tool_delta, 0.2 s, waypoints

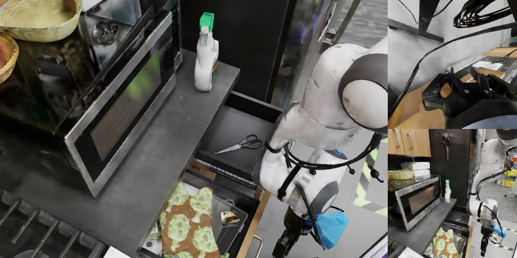R 234 1050 282, -25 85 -46, -59 -51 -63, 56. Camera 964, 0 83 55, 100 0 0

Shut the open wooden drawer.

R469486539491495511499
